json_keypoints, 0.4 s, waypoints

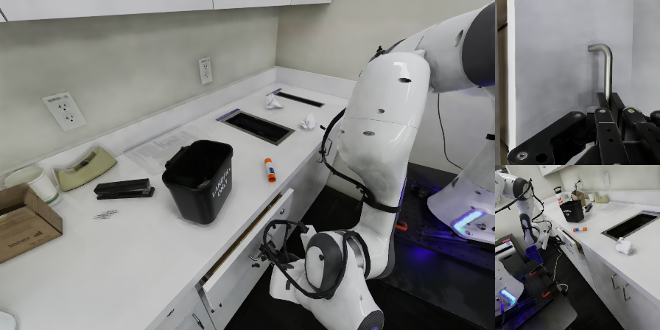R 488 327 -128, 69 -42 -59, -60 12 -79, 9. Camera 394 622 487, 35 -68 -65, -89 -46 0
{"arm": {"points": [405.1, 376.8, -56.7, 496.6, 325.1, -116.5, 479.2, 328.5, -139.2]}}

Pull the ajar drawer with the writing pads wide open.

{"arm": {"points": [330.7, 391.6, -55.9, 419.6, 341.5, -119.8, 407.5, 344.0, -135.5]}}
